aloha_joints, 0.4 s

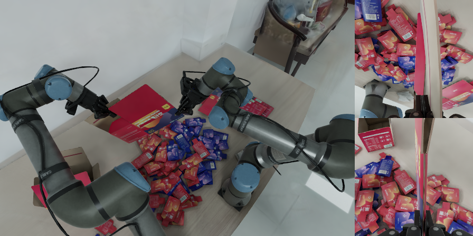R joints -80 -60 -119 -62 110 -32, 389 -279 369, 41 42 -81, 73 -68 1, 7. L joints -99 -130 -29 -134 60 -51, 591 -63 377, -39 -44 -81, 75 -66 0, 3. Camera -26 174 1097, 42 -46 -78, -73 -68 0
[-1.730, -2.272, -0.504, -2.342, 1.039, -0.898, 0.03, -1.394, -1.041, -2.080, -1.091, 1.919, -0.566, 0.08]

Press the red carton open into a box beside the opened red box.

[-1.729, -2.280, -0.476, -2.332, 1.073, -0.910, 0.00, -1.382, -1.048, -2.129, -0.990, 1.930, -0.543, 0.00]
